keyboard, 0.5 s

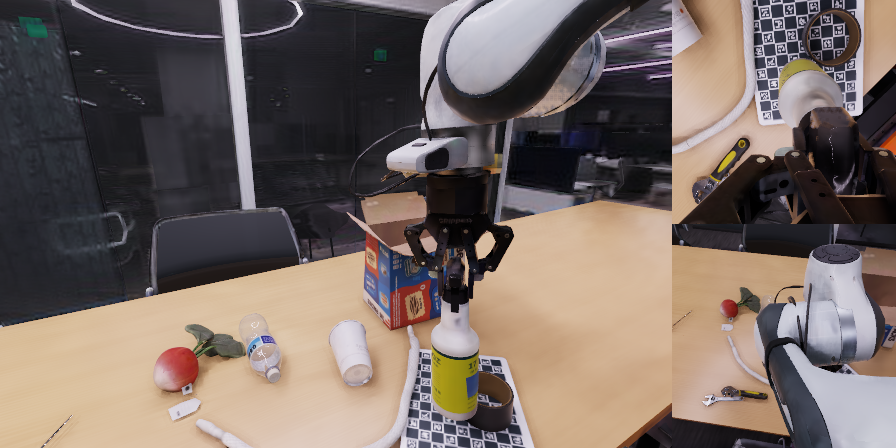R 165 224 417, 7 100 -2, 92 -7 -37, 36. Camera 501, -1 29 96, 100 2 0

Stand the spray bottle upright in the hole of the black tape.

> d29 f3 w20 x36
